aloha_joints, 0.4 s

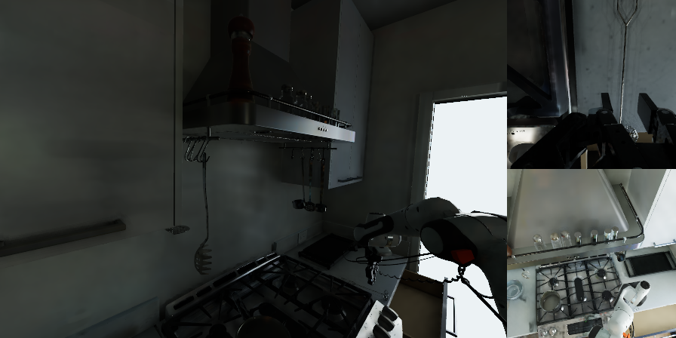R joints -9 21 -20 -105 9 124 130, 566 -292 69, 0 -1 -100, 29 -96 1, 32. Camera -15 687 691, 89 -46 -8, -45 -89 3
[-0.158, 0.363, -0.349, -1.829, 0.151, 2.172, 2.263, 0.37]

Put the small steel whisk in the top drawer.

[-0.170, 0.399, -0.346, -1.812, 0.178, 2.178, 2.253, 0.37]
